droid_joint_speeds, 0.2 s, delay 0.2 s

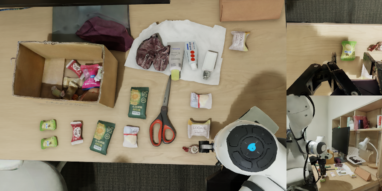R joints -65 30 65 -141 -51 144 51, 460 40 57, 0 -1 -100, 15 99 -1, 51. Camera 469 132 868, 19 12 -97, -14 -98 -15

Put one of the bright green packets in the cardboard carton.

[0.14, 0.07, -0.17, 0.03, -0.13, 0.05, 0.08, 0.42]
